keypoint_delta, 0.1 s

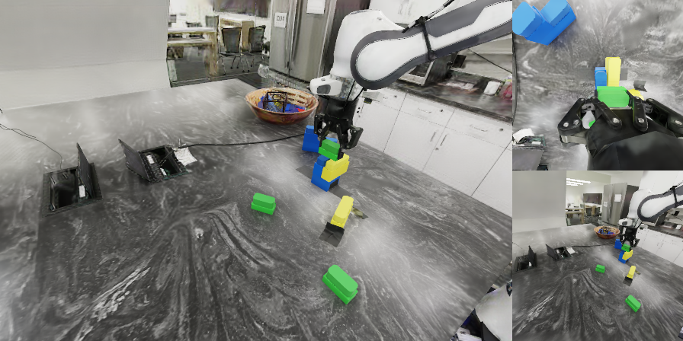R 234 359 616, 1 100 -1, 62 -2 -78, 63. Camera 488, 2 58 82, 100 -4 0

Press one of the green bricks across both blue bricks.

R499514499522499472474502536
